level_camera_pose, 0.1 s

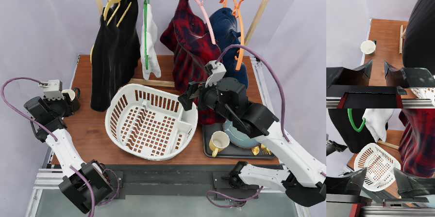R 106 601 389, -53 39 76, 85 28 45, 87. L -408 750 440, -8 41 91, 100 -1 10, 36. Camera 965, 1 88 48, 100 -1 0
R527650347447539576585528545087 L398687360492541591600499510036

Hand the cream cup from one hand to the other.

L395690366488560579599502514037
